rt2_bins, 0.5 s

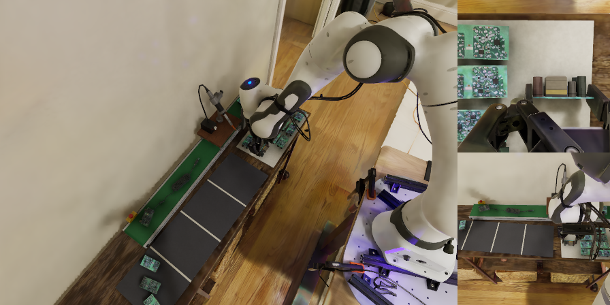R 504 -149 25, -25 1 -97, 5 100 0, 62. Camera 311 430 993, 27 -43 -86, -85 -53 0

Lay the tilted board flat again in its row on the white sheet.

0 126 128 136 128 128 128 192
